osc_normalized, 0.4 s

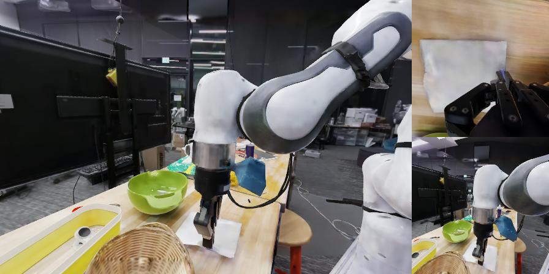R 402 -230 51, 5 4 -100, 82 57 7, 8. Camera 604 17 335, -59 -78 -18, -80 60 3

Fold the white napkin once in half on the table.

[-0.249, -0.187, 0.145, 0.216, -0.311, -0.002, 1.00]
